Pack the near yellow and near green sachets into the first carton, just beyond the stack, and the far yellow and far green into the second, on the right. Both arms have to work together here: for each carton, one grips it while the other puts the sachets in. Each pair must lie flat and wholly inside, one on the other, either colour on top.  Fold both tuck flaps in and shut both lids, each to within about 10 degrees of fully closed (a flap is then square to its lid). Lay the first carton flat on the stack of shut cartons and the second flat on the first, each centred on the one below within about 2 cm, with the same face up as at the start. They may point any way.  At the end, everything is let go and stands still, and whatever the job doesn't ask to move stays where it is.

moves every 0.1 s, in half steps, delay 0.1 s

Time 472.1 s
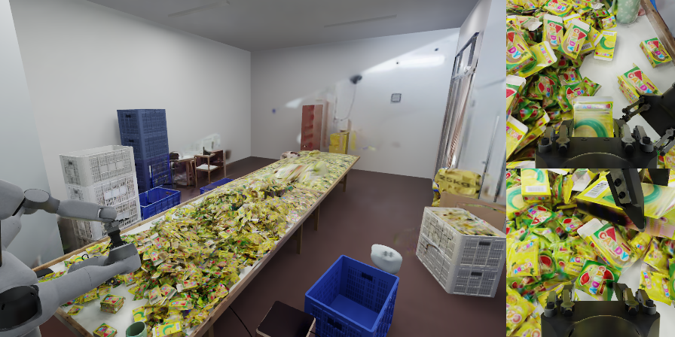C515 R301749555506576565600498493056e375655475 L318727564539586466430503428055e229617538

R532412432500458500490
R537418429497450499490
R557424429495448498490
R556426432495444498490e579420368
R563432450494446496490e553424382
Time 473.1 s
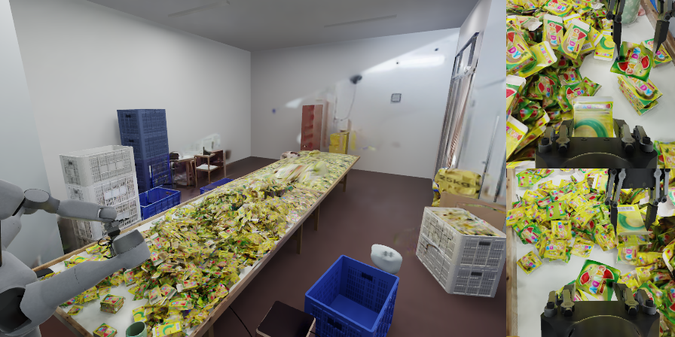C515 R325716533456584532562503578056e399620440 L318727564539586466430503428055e229617538

R551480584492460493490
R528492584495474494490
R492510563496486497490
R471516556
R478512528
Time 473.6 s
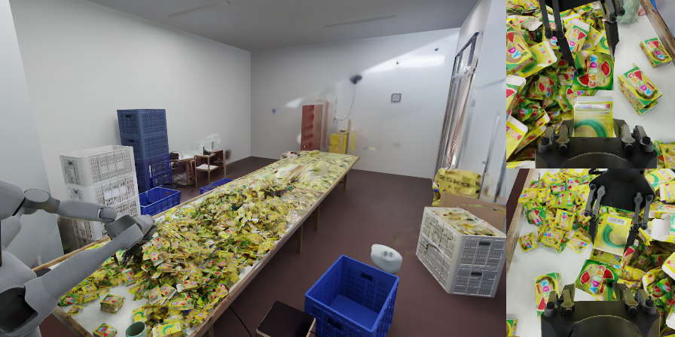C515 R331714550453587513538506592055e385617459 L318727564539586466430503428055e229617538

R491504509
R502498504
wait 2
R496508506501508497490
R492518511503514496490
R485514505500508500490
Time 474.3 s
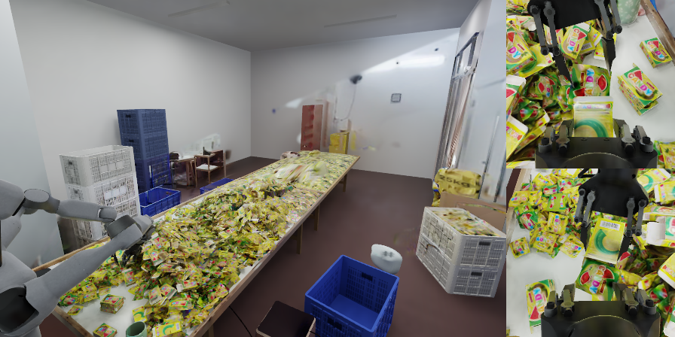C515 R329716553455588516542505591055e383618462 L318727564539586466430503428055e229617538

R486508502
R487504502
R483502497
R485504501500496500490
R486504507500494500490
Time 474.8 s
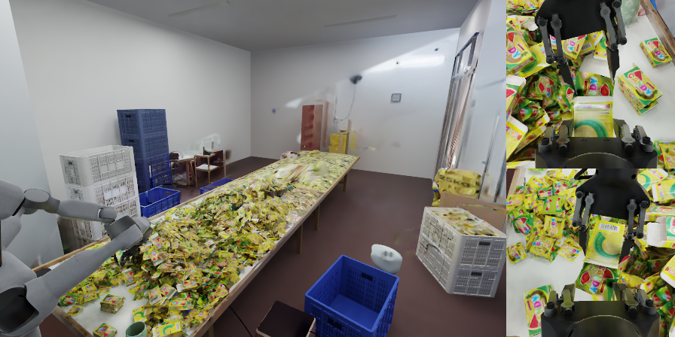C515 R326718554455588517544506590055e383619463 L318727564539586466430503428055e229617538

R491504513499488503490
R494502516501484506490
R497504517501482506490
R496506515501482506490
R498504510501490502490e497528512
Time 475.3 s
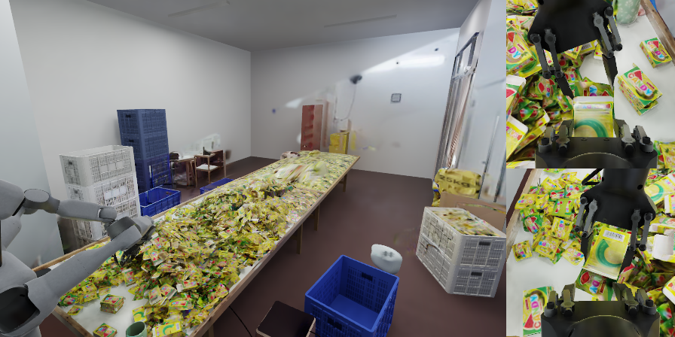C515 R324718556450586510532507595055e380623468 L318727564539586466430503428055e229617538

R501502506e504518503
R496498502
hold
hold
hold
R499500498498500501515
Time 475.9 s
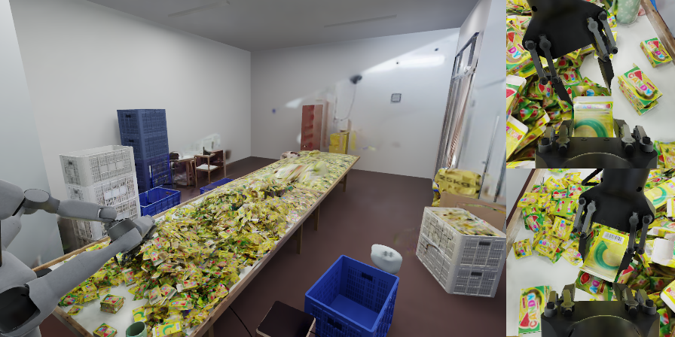C515 R324719558449586509529507595055e380626469 L318727564539586466430503428055e229617538

R501500497498500501515
R522490481500500500513
R539478462e544492457
R535466481512512507476e563496437 L499502498491492486490
R509458505521522517476 L501504497481484474490
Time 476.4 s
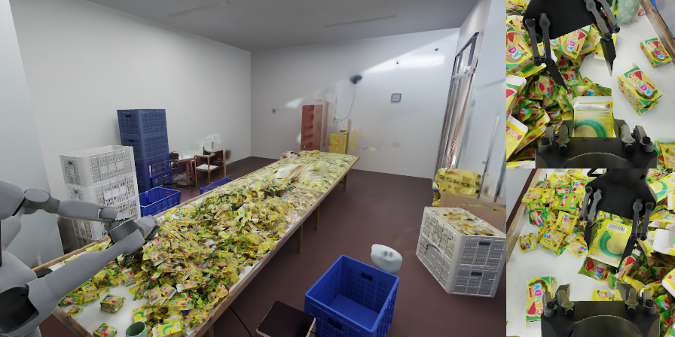C515 R330716554449585512531506595065e384625464 L319726564541585466431504428055e227618538

R483476510515516513474 L492512497477480471490
R464488517511510508486 L496512497479480470490
R470496512506504504492 L498508496478480468490
R488502499 L496510495477480469490
L494512496477480471490
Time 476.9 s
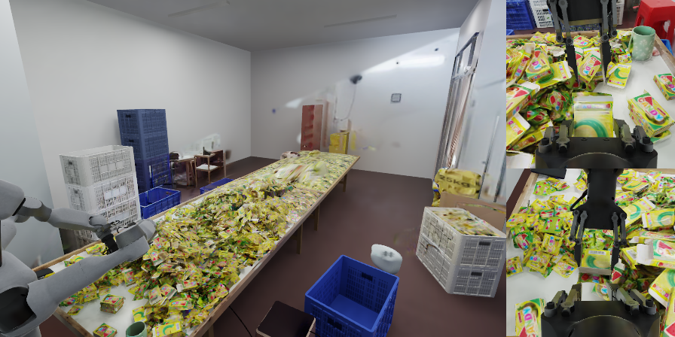C515 R326712557445579527541498591035e392626457 L320727563568562461446506416055e214629539

L495512498477480471490
L495508498488488484490
L496508500
hold
hold
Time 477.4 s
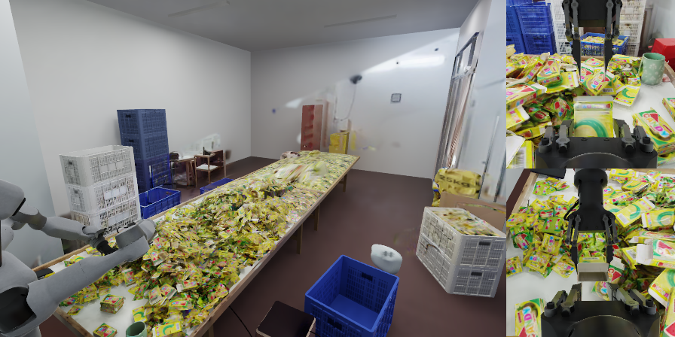C515 R326712557445579527541498591035e392626457 L319729563580546463456504410055e207638538

hold
R480488509503500507500
R460474519507500514500
R451482523506500513500
R451496523504500509500
R456512519499500498500
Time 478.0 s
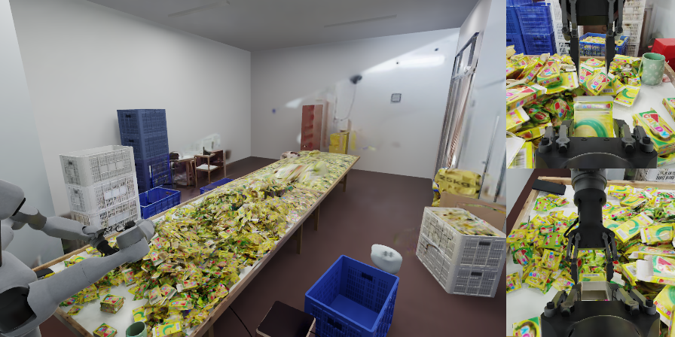C515 R319709560439573530542498591035e391628459 L319729563580546463456504410055e207638538

R467522515494500487500
R478522510491498480500
R493520508491500476500
R508510503495500485500
R514504498
